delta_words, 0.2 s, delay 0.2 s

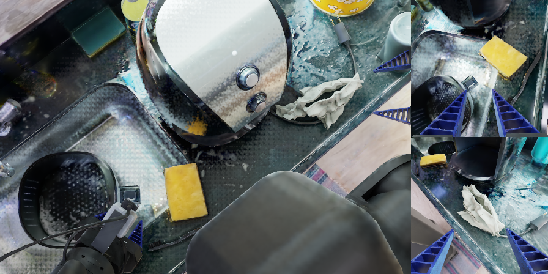R 344 906 299, -81 58 7, 7 -1 100, 86. L -144 912 51, 28 75 60, 84 11 -53, 43. Camera 1013, 0 98 22, 100 0 0

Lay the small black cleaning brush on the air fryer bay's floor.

R right 1 near 3 cw 1 open 1 L right 20 down 5 near 5 tipnear 3 cw 5 tipleft 2 close 6
